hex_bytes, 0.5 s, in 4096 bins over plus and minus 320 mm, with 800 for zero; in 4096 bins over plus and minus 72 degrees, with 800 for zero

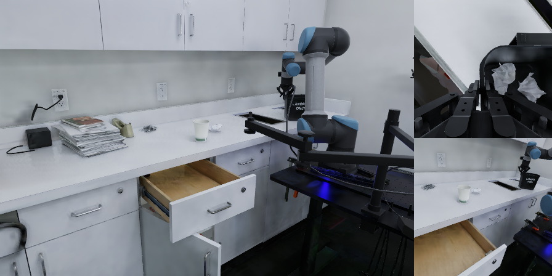R 540 302 1925, 10 95 29, 100 -9 -5, 8. Camera 457, 0 30 95, 100 -1 0

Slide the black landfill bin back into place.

81A7BD8047F380082AFEA
